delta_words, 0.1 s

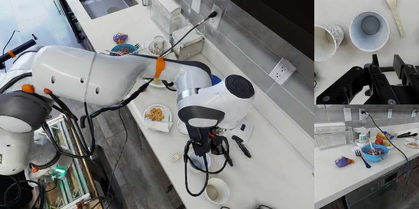R 194 679 224, 2 100 -7, -19 8 98, 30. Camera 880, 0 86 51, 100 0 0

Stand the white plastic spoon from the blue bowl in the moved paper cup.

R left 56 up 6 away 74 cw 2 open 1
